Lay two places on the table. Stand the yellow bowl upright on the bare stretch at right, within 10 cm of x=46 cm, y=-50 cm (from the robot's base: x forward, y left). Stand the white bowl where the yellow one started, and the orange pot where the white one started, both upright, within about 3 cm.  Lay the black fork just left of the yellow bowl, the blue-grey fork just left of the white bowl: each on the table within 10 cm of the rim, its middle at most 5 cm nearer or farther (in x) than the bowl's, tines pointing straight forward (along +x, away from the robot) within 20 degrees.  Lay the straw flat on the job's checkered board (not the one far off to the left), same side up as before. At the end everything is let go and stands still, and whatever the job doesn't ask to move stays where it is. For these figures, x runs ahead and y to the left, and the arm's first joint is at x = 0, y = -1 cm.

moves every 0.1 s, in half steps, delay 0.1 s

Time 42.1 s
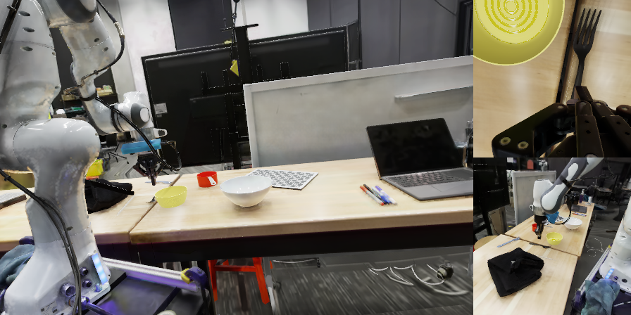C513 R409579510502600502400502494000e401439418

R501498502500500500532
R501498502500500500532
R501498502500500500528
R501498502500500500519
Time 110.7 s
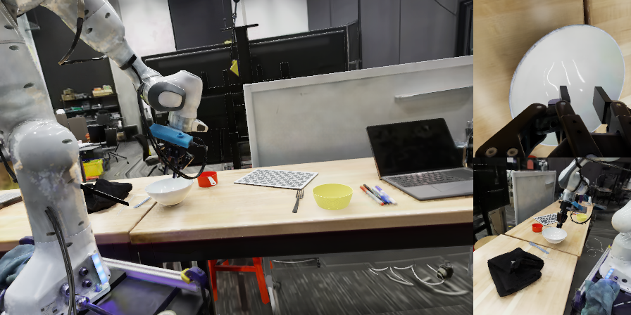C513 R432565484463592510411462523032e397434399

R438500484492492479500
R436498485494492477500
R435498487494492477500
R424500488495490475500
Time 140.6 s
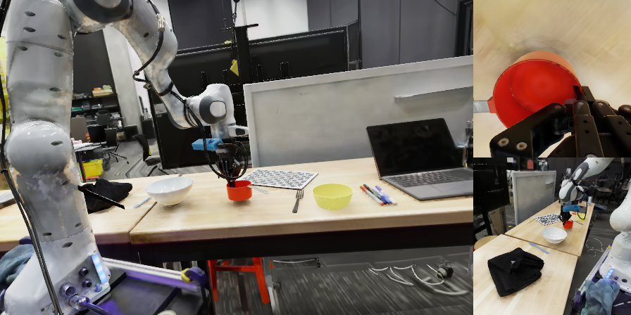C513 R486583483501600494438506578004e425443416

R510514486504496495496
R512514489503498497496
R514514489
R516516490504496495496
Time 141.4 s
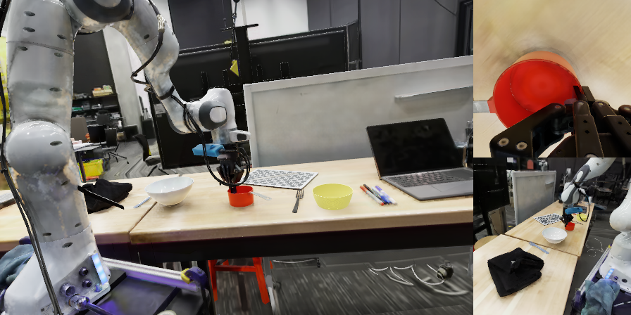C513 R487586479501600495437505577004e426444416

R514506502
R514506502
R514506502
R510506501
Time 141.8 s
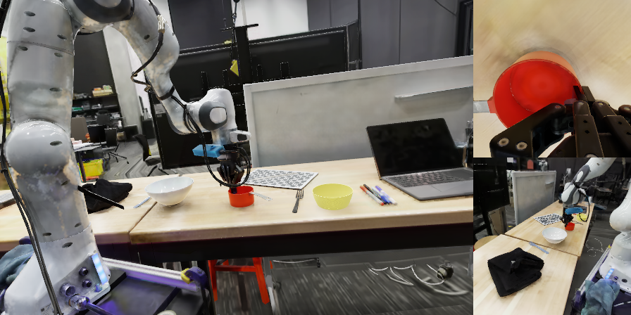C513 R488586479502600495437505577004e426444416

R506504500
hold
hold
hold
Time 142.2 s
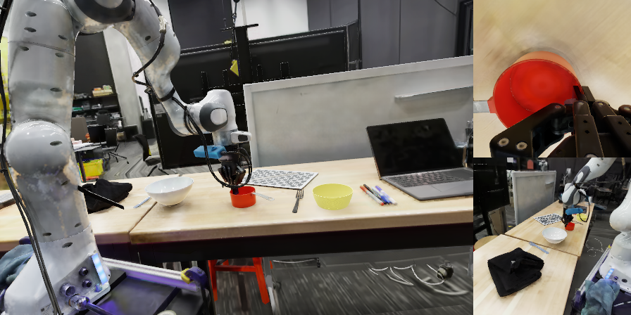C513 R489587479504600496436505576004e426444416

hold
R500498500500502500536
R500498500500502500536
R500494500500502500534
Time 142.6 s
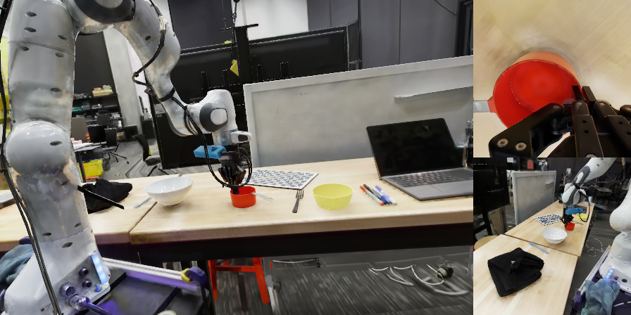C513 R489587479504600496436505576011e426444416

R498492501499502502524
R497468503499502502515
R497446503499502502506
R494406505
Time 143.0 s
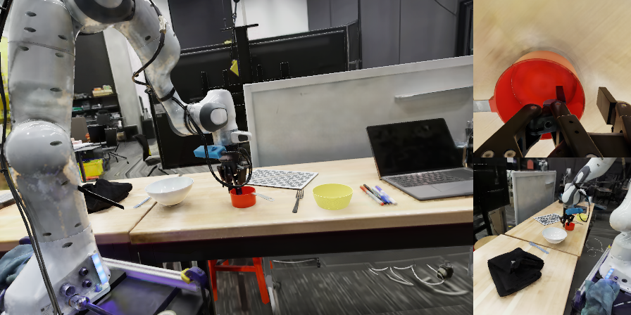C513 R489586479504600496436506576040e426444416

R489372503
R484344506499500504540
R478330504499500504540
R477372501499500504540
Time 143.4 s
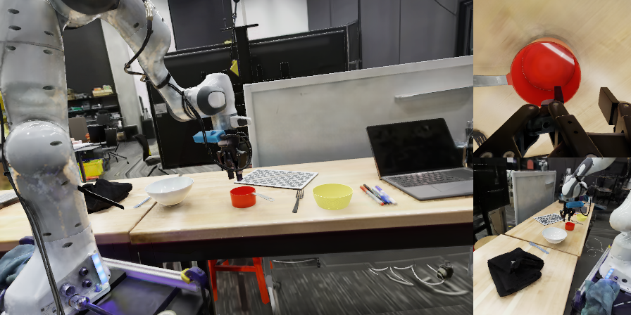C513 R491571480505600496436506577048e419440412

R475420499498500506537
R476466497498500508527
R477490499498500508518
R479496500500500508509
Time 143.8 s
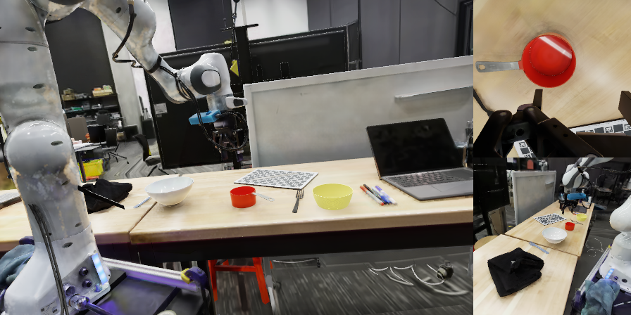C513 R490559480507600496437507577084e412437407

R479496500500500508500
R483496501498498508500
R491494502
R498492501
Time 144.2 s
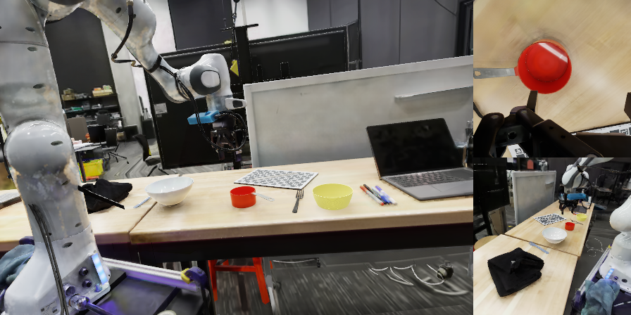C513 R488559480504600496436506577089e412437407

R501492502
R504494501
hold
hold
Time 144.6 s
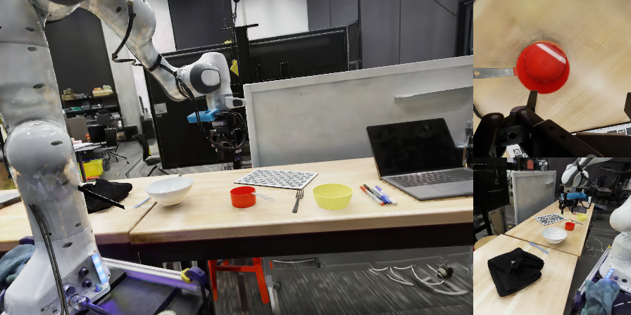C513 R488558480503600495436505576089e412437407

hold
hold
hold
hold
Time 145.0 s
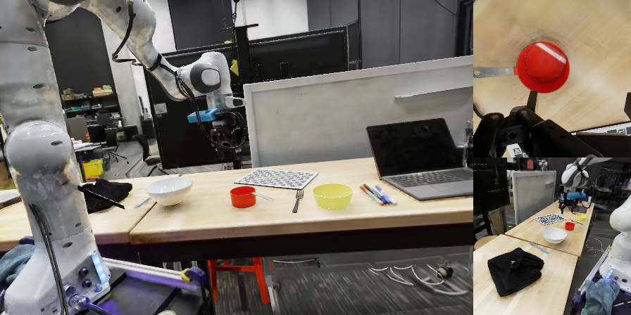C513 R488558481503600495436505576089e412437407

hold
hold
hold
hold
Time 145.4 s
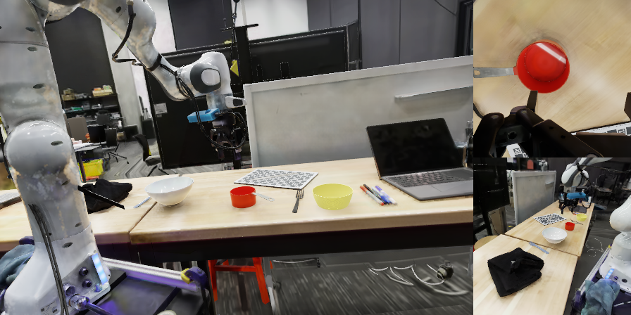C513 R488558481503600495436505576089e412437407

hold
hold
hold
hold
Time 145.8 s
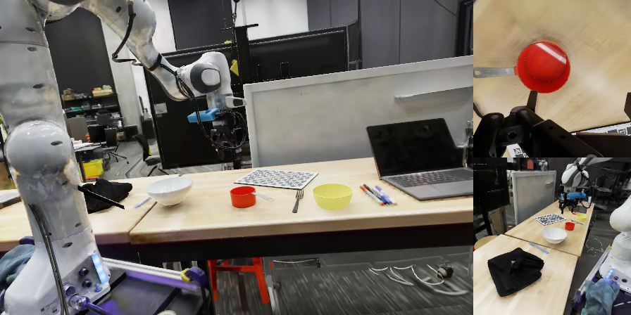C513 R488558480503600495436505576089e412437407

done
